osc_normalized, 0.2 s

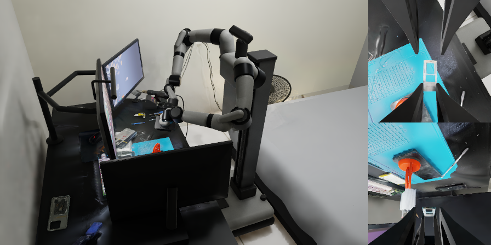R 368 -26 148, 36 60 -71, -86 52 0, 27. L 396 24 152, -29 -52 -81, -87 50 -1, 14. Camera 765 1258 1070, -29 -77 -56, -94 35 0

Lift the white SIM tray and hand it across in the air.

[0.000, 0.000, 0.000, 0.000, 0.000, 0.000, 0.38, -0.003, -0.005, -0.001, 0.000, 0.000, 0.000, 0.78]
